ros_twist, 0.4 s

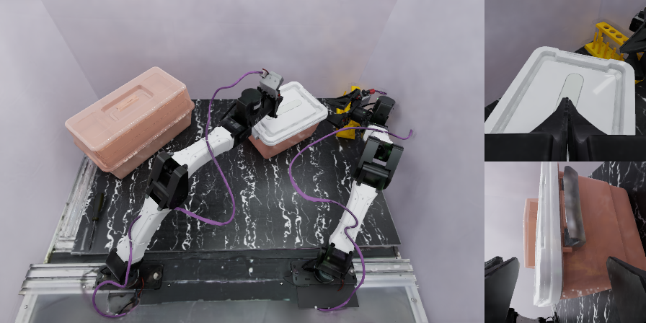R 578 -401 142, 69 72 -11, 7 -21 -98, 91. L 528 -190 249, 74 -67 -1, -67 -74 2, 0. Camera -153 -28 897, 54 -3 -84, -2 -100 2

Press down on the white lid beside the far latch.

right_twist: {linear: {x: 0.000, y: 0.000, z: 0.000}, angular: {x: 0.00, y: 0.00, z: 0.00}}
right_gripper: {position: 0.091}
left_twist: {linear: {x: -0.004, y: 0.001, z: -0.126}, angular: {x: 0.19, y: 0.17, z: 0.00}}
left_gripper: {position: 0.000}
